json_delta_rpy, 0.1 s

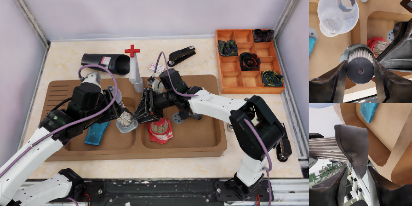R 232 73 152, -4 89 -46, 5 -46 -89, 33. L 239 144 204, 70 -29 -65, 0 -91 41, 41. Camera -167 -31 964, 49 4 -87, 0 -100 -5

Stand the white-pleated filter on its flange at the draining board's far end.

{"right": {"position": {"x": -0.6, "y": -10.9, "z": 2.1}, "rotation": {"roll": -0.7, "pitch": -0.2, "yaw": 0.3}, "grip": 0.44}, "left": {"grip": 0.00}}
